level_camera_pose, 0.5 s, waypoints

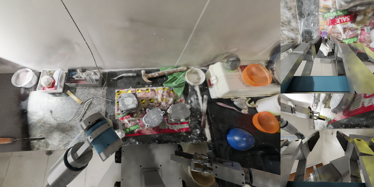R 150 547 -84, -85 50 17, 53 84 12, 54. L -121 661 33, 1 100 1, 99 -1 14, 27. Camera 683, 0 94 34, 100 0 0
R537637229415550517553584512054 L470665258501600501599499514027

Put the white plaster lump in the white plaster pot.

R500651229406521526521598496041 L471665248501600500599499515026
